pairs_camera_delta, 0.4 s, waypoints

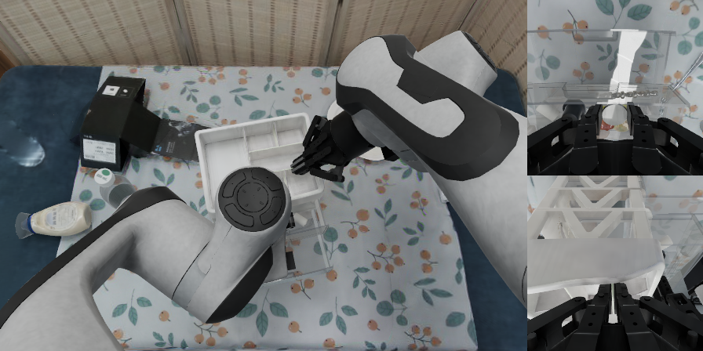R 69 -18 697, -60 41 69, 19 91 -37, 3. L -15 103 705, -1 25 97, -98 18 -6, 28. Camera 864, -1 -39 -92

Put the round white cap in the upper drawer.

R: position x=+2 y=+6 z=+4 rotation rx=-1.0 ry=+0.6 rz=-0.5 grip=-3 | L: position x=-4 y=+1 z=-3 rotation rx=+1.1 ry=-0.8 rz=+0.3 grip=-28
